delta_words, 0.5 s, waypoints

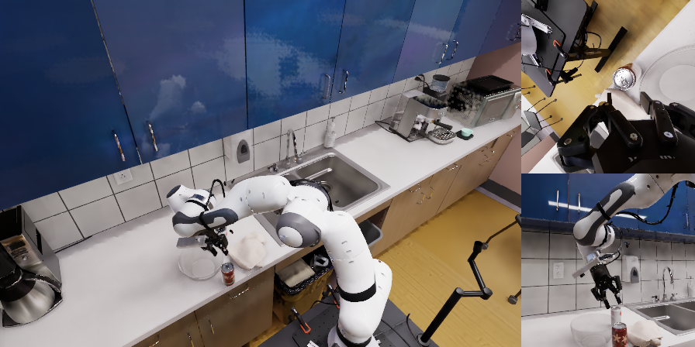R -164 1024 761, 43 89 -12, -86 45 24, 52. Camera 1200, 0 62 78, 100 0 0

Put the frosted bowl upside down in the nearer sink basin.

R left 68 down 26 near 32 tipaway 37 cw 16 tipright 9 close 1
